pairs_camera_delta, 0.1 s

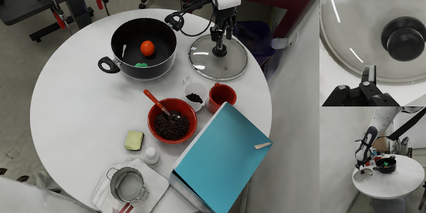R 246 -244 777, 24 63 74, 67 -66 34, 62. Camera 674, 0 -46 -89

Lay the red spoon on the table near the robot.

position x=-52 y=-6 z=-66 rotation rx=+1.4 ry=-1.5 rz=-0.1 grip=+1
